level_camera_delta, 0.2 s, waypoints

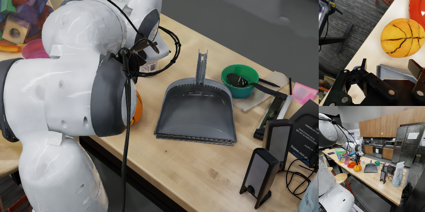R -77 873 929, -16 99 0, 11 2 99, 88. Camera 1045, 0 71 71, 100 0 0

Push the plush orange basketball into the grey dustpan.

R478512534501521504500
